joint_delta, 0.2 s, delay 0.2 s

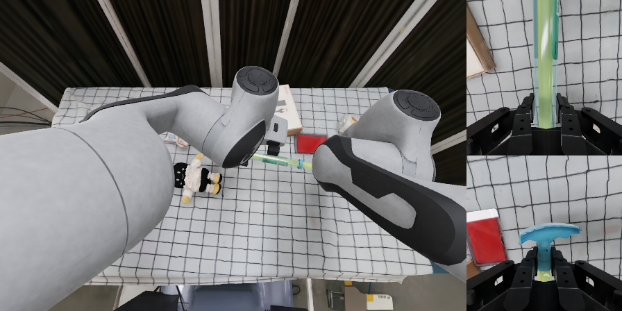R joints -1 9 -1 -134 0 143 48, 518 -274 122, 0 0 -100, -99 10 0, 15. L joints -14 23 -13 -114 7 137 19, 542 -26 122, 1 0 -100, -100 10 -1, 25. Camera 298 -3 724, 36 2 -93, 9 -100 1

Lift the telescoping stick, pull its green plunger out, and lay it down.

R496495499491500504491485 L502488499481497507498475
